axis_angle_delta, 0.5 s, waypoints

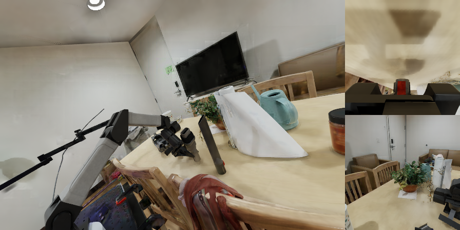R 496 14 54, 13 -61 -78, 98 18 3, 30. Camera 215 -459 394, 47 86 -22, 76 -52 -40

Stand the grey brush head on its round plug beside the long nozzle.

position: 0.0 -0.9 0.3; rotation: -0.96 0.27 -0.03 1.8; gripper: 0.0
